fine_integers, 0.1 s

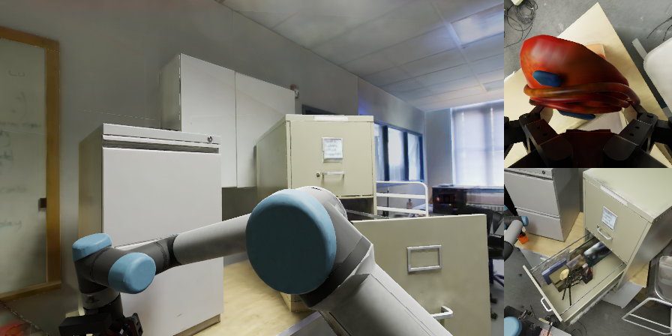R 669 437 106, 12 -15 -98, 55 83 -7, 85. Camera -27 518 539, 80 -59 3, -59 -80 -2
66902,43668,10645,8491,28580,-1728,8458

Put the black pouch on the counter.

66713,44046,13434,8454,28523,-1626,8479
